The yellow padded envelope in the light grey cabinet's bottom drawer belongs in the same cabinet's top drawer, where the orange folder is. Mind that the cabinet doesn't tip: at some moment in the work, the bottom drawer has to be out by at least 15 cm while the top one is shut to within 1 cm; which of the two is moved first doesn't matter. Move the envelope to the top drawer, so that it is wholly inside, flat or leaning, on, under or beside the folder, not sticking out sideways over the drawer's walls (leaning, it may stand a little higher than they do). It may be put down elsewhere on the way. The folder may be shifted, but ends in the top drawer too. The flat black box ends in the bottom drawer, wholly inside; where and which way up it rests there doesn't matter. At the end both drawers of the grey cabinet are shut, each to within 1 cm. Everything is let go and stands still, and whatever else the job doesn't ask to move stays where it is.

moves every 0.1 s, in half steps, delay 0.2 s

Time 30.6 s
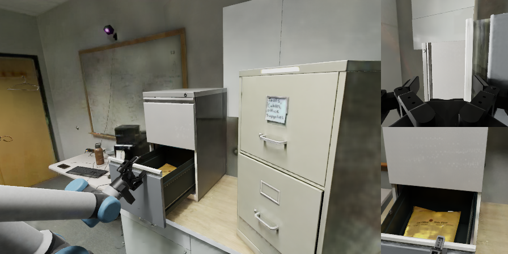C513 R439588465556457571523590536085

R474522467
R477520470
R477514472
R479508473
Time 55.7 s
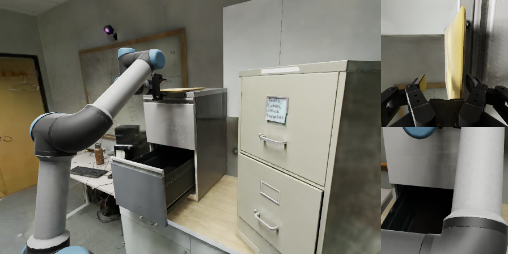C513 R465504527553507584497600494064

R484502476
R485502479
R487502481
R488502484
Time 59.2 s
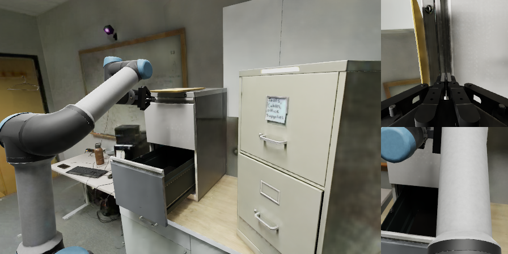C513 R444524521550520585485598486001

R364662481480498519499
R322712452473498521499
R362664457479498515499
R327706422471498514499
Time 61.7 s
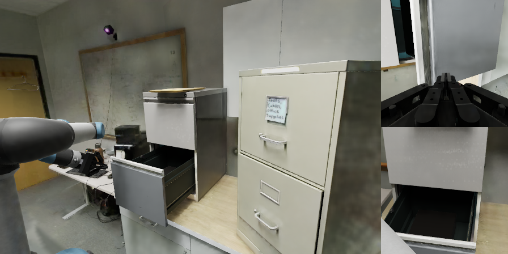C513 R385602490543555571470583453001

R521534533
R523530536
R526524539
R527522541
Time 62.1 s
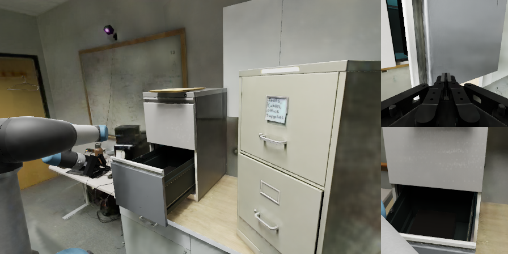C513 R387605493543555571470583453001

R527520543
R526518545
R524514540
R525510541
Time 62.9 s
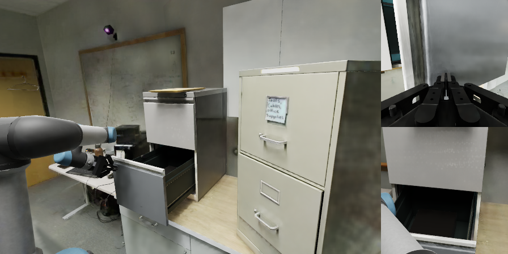C513 R393609502543556571470583453001

R529502548
R529502548
R524502538
R524502538
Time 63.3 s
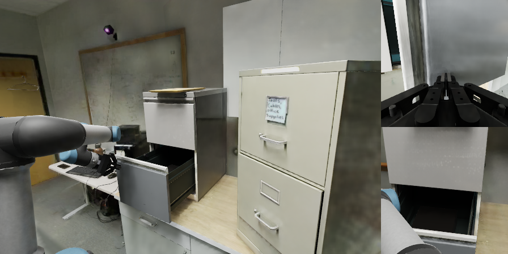C513 R396609507543556571470583453001

R525502541
R527502543
R528502546
R529502548
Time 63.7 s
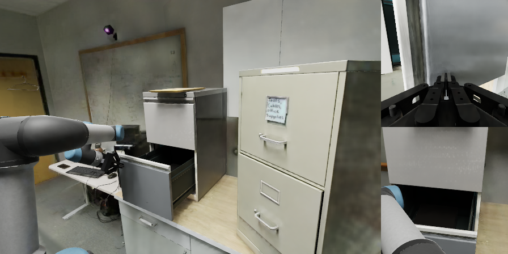C513 R399609511543556571470583453001

R529502548
R529502548
R524502538
R524502538
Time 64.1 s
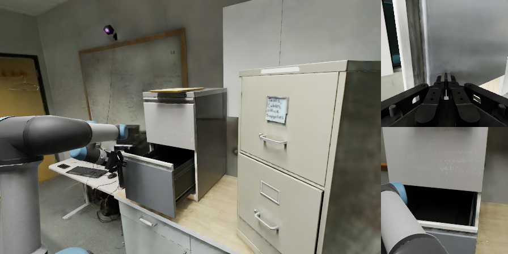C513 R402609516543556571470583453001

R526502539
R527502543
R528502546
R530502546
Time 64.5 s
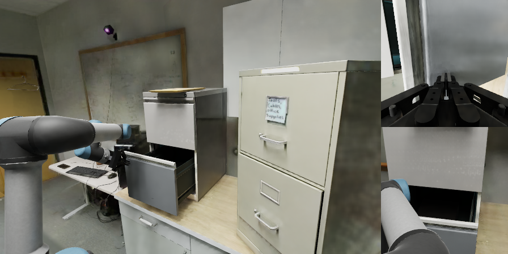C513 R404609519543556571470583453001

R530502546
R529502548
R524502538
R524502538
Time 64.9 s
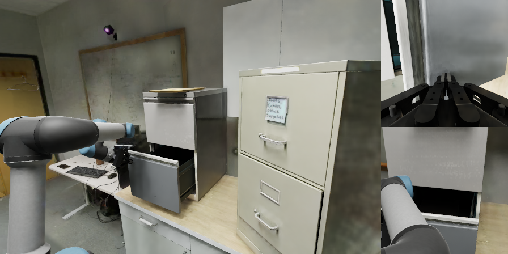C513 R407609525543556571470583453001

R526502539
R527502541
R528502546
R530502546
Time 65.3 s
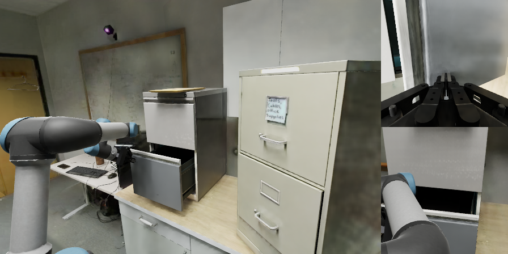C513 R410609529543556571470583453001

R529502548
R529502548
R524502538
R524502538
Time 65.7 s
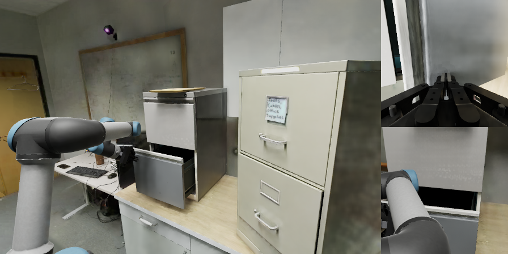C513 R413609534543556571470583453001

R526502539
R527502541
R529502544
R530502546
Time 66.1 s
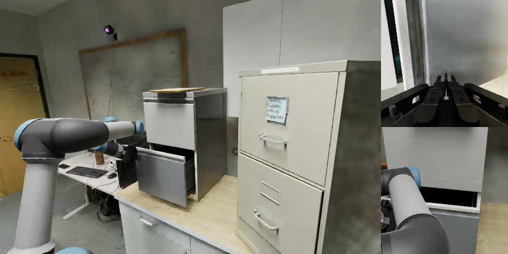C513 R416610538543556571470583453001

R530502546
R530502546
R524502538
R526502539
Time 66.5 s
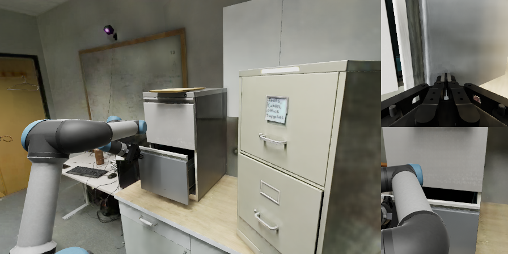C513 R419610543543556571470583453001

R526502539
R527502541
R529502544
R530502546
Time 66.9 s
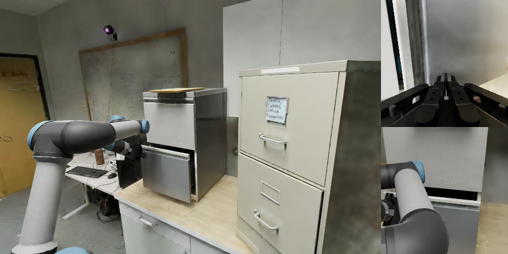C513 R421610547543556571470583453001

R530502546
R531502549
R526502539
R523502534
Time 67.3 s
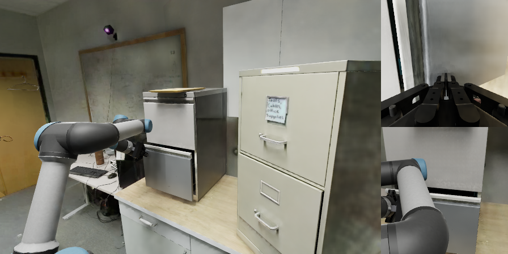C513 R424610552543556571470583453001

R520502531
R519502528
R519502528
R521502529
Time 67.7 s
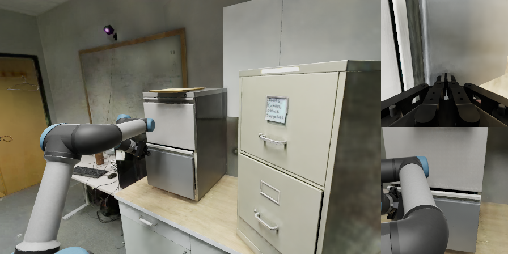C513 R427610555543556571470583453001

R521502529
R521502529
R521502529
R516502524
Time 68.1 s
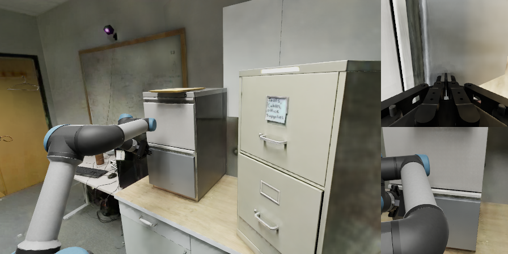C513 R428610558543556571470583453001

R513502519
R492478483505500497499
R474454448507500496499
R476410441520500487540
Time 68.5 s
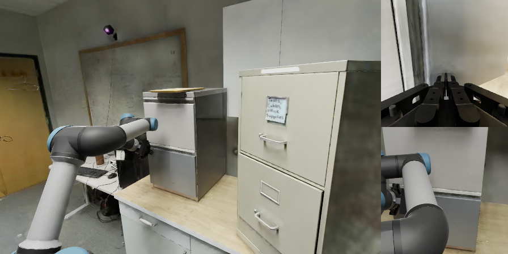C513 R430609560543556571470583453001

R482370442531500480540
R493340454543500473540
R501322463549500469540
R504358474538500476540
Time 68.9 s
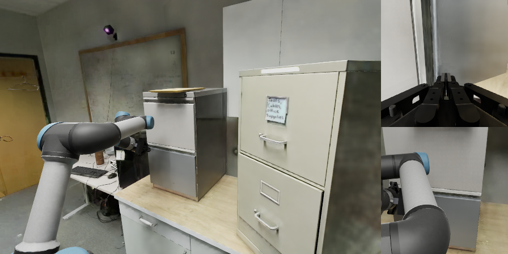C513 R427598554546547575475588461012

R505352475541500475540
R507348475543500473540
R508332473546500470540
R509318471551500467537
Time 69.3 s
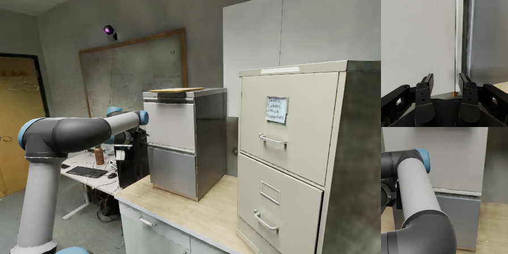C513 R427580551550527582485596477048

R507356477541500475523
R509352478541500473509
R509348476543500473500
R512332474546502470500
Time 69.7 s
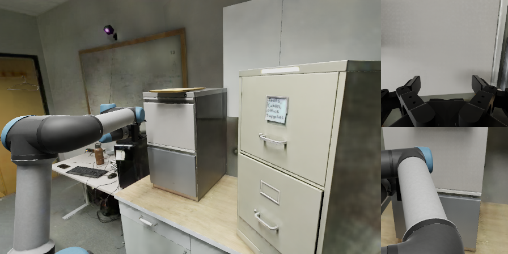C513 R428561548552505585497600496084

R513318470551502467500
R511356476539502474500
R509352476541502473500
R509348476541502473500
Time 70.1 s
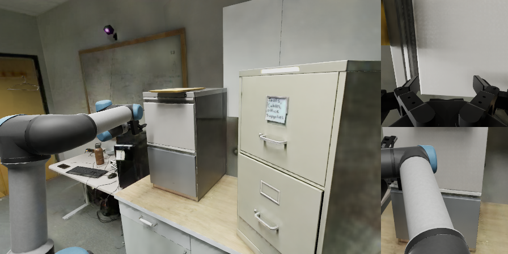C513 R429541545551482584509598516085

R523344500537500475500
R534342525531500480500
R533378529521500485500
R528416525513500491500
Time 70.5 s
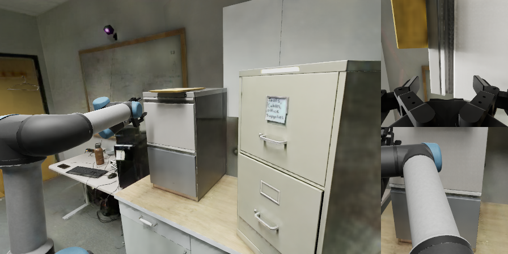C513 R430524544549464579519593531085

R518452518506502495500
R512476510
R508490507
R507496506
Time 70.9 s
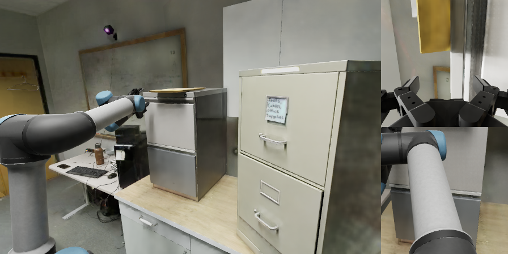C513 R433514546548458577522591536085

R505500504
R503502503
hold
hold
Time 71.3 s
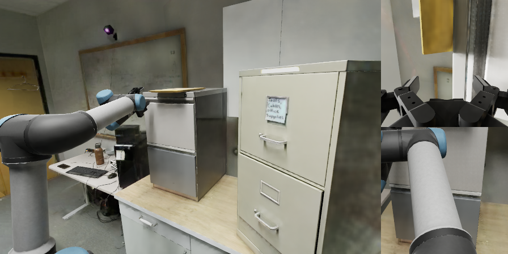C513 R433513547548458577522591535085

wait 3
R505504510
R511506518
R515508525
R518506530
R518506530
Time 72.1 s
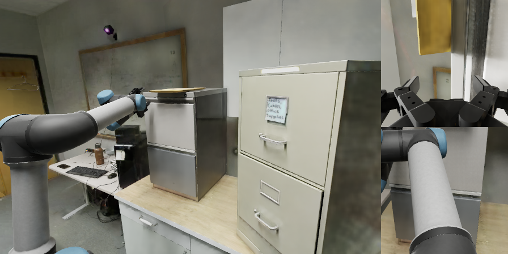C513 R434514548548458577523591535085

R514502523
R511500520
R509496517
R510494515
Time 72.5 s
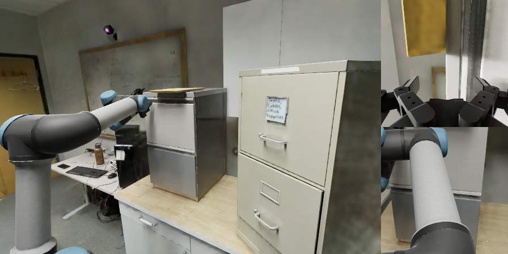C513 R436515551548458577523591535085

R510492515
R510492515
R509490517
R507492512
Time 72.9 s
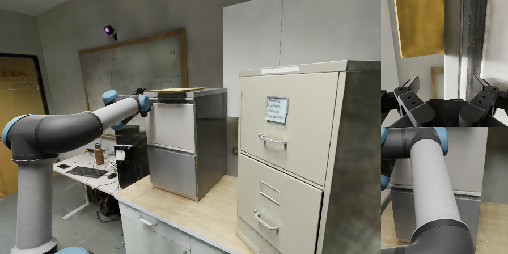C513 R438514553548458577523591535085

R507492512
R507492512
R507494511
R507494511
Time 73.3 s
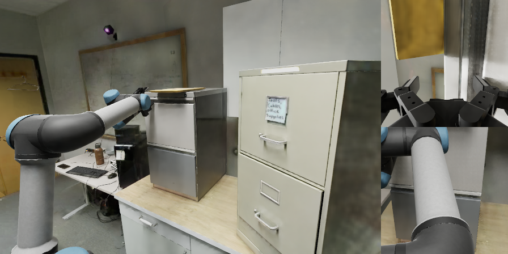C513 R438513555548458577523591535085

R505494510
R505494510
R503494509
R504490507
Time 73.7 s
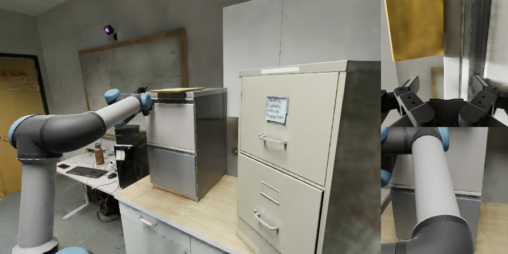C513 R439513556548458577523591535085

R503486505
R501482502
R499480502
R499482502
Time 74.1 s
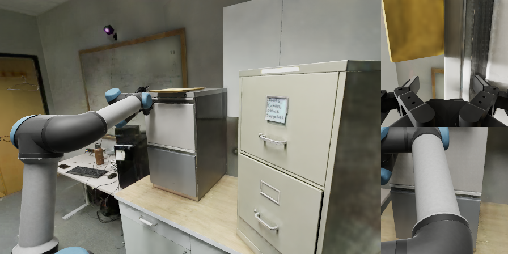C513 R440512557548458577523591535085

R499488502
R500490500
R498490499
R498490499
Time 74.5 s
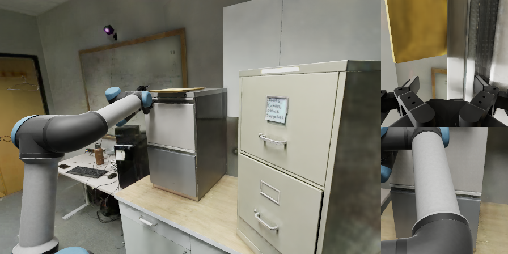C513 R440511557548459577522591535085

R498490499
R499490498
R499492498
R494492492
R492492485
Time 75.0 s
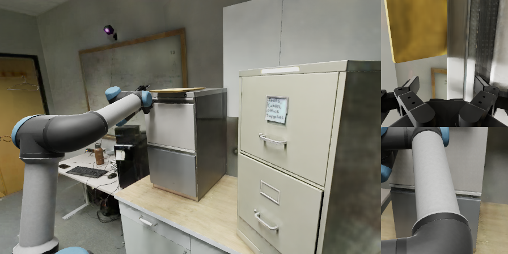C513 R440511557548459577522591535085

R487492480
R485492475
R481492467
R476492462
R473492457
R470492454
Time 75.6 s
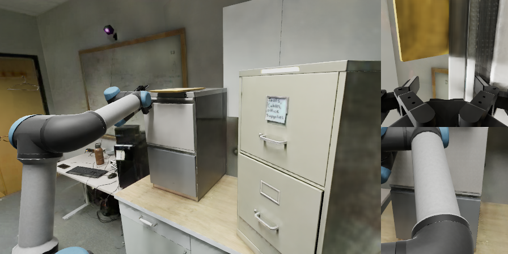C513 R438511555548459577522591535085

R469492451
R469492451
R469492451
R469492451
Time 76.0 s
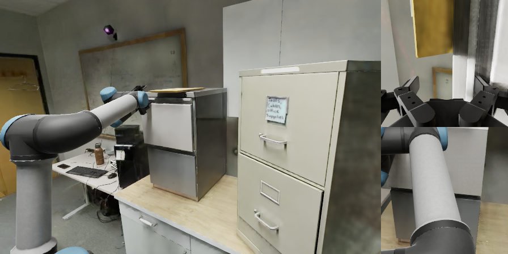C513 R435511550548459577522591535085

R469492451
R469492449
R469494449
R467494449
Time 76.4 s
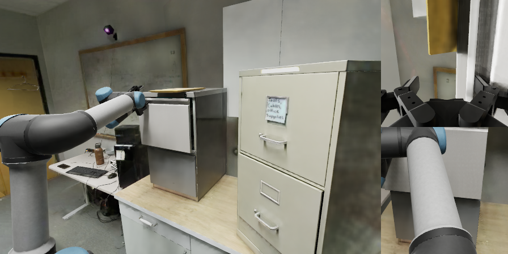C513 R432511545548459577522591535085

R467494449
R469494451
R469494451
R469494451
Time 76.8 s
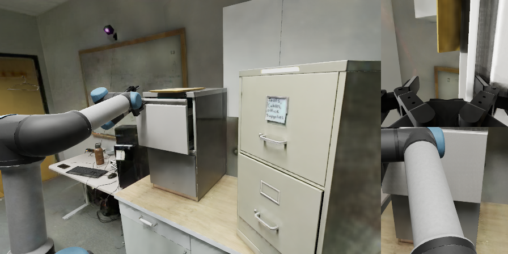C513 R429511540548459577522591535085

R469494451
R469494451
R469494451
R469494451
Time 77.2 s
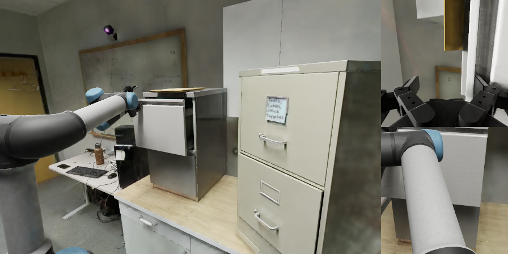C513 R426511535548459577522591535085

R469494451
R469494451
R469494451
R469494451
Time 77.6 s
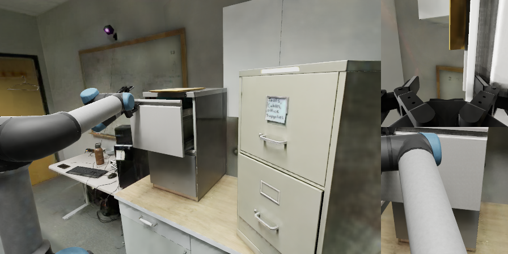C513 R423511530548459577522591535085

R469494449
R467494449
R467494449
R469496451
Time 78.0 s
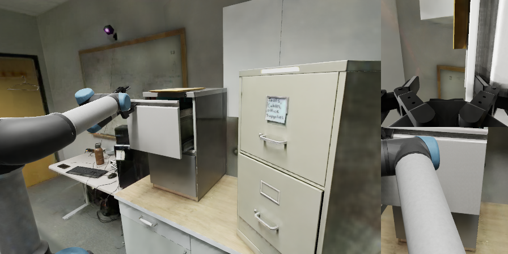C513 R420511525548459577522591535085

R469496451
R469496451
R469496451
R469496451
